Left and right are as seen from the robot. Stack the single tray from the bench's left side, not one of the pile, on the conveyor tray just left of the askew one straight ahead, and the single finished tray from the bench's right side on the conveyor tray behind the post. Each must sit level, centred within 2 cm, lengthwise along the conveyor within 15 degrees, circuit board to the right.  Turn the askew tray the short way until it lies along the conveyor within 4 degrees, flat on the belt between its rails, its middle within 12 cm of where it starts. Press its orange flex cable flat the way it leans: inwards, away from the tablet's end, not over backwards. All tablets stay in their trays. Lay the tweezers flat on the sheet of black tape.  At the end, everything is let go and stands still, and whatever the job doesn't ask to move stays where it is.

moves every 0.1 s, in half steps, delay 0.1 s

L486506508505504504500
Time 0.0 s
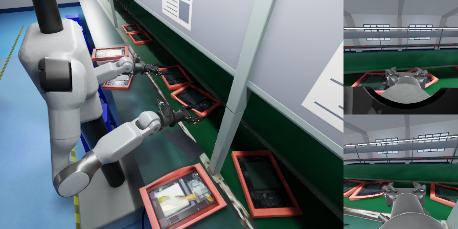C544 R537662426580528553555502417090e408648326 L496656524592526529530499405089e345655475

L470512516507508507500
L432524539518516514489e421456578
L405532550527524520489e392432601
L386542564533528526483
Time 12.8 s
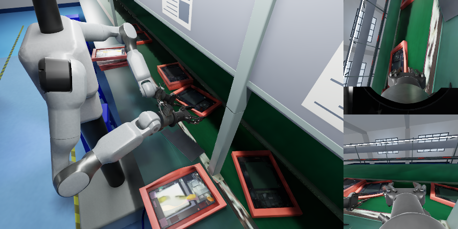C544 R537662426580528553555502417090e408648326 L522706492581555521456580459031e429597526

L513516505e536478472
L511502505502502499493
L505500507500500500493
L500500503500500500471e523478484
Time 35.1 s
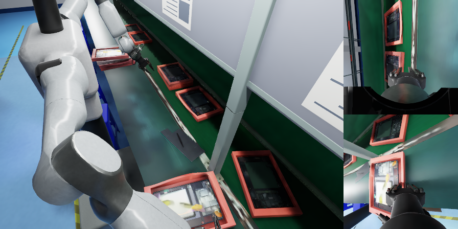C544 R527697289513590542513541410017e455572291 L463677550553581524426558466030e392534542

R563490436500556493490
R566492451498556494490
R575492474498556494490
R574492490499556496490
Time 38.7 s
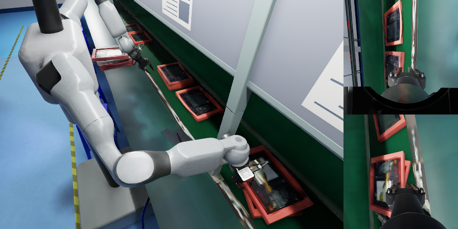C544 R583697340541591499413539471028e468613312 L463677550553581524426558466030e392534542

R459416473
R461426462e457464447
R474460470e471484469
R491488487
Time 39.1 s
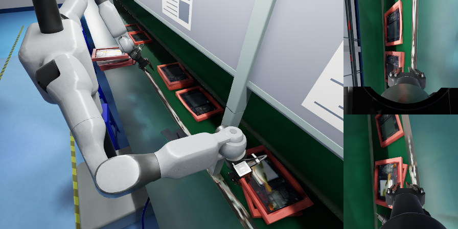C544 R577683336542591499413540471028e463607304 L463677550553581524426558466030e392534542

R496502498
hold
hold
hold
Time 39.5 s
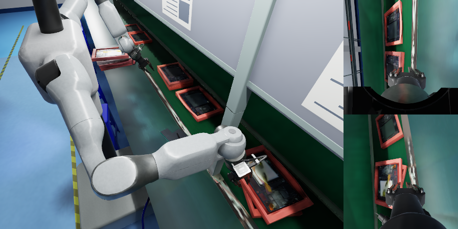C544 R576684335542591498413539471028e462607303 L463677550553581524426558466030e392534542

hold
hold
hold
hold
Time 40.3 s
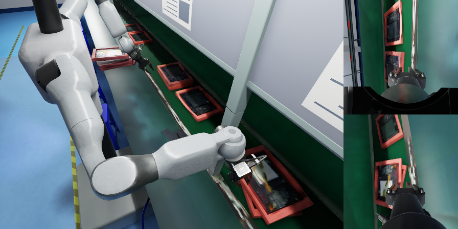C544 R576684335542591498413539470028e461606303 L463677550553581524426558466030e392534542

hold
hold
hold
hold
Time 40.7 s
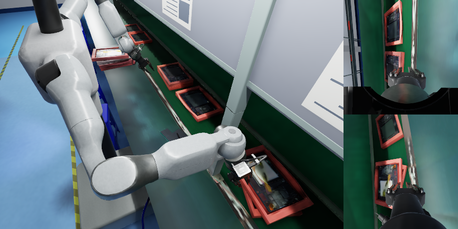C544 R576684335542591498413539470028e461606303 L463677550553581524426558466030e392534542

done
